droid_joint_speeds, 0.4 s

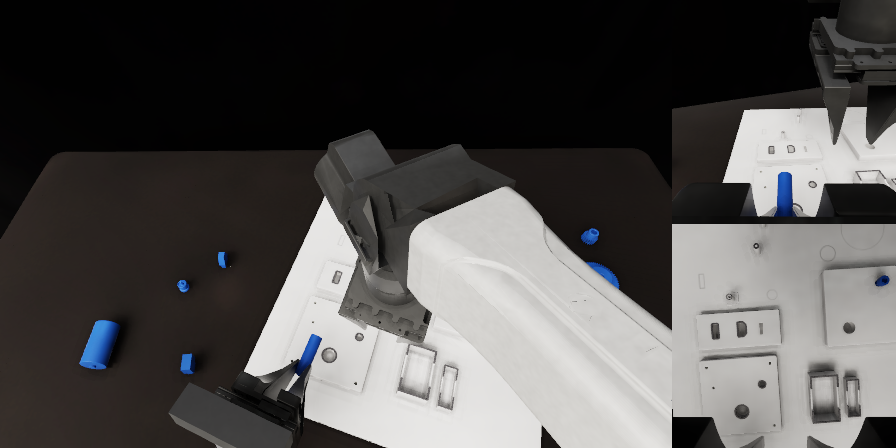R joints 26 111 100 -68 13 47, 349 -86 121, 26 -12 -96, -38 -92 1, 37. L joints -47 93 21 63 -24 -4, 313 9 82, 91 -39 -14, -39 -92 1, 11. Camera 175 -36 559, 59 0 -80, 0 -100 -1

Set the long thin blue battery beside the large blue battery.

[-0.25, -0.26, -0.52, 0.56, -0.01, -0.45, 0.51, 0.32, -0.31, -0.12, -0.28, 0.11, -0.01, 1.00]
